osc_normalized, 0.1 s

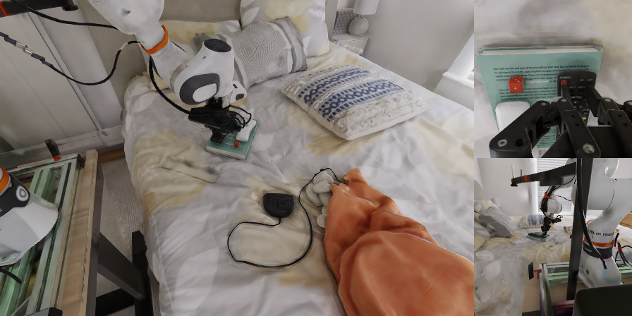R 560 197 73, 1 22 -98, -79 60 13, 27. Camera 398 -432 590, 25 66 -71, 93 -36 -1

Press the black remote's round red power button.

[0.002, -0.001, -0.031, 0.000, 0.000, 0.000, 0.39]
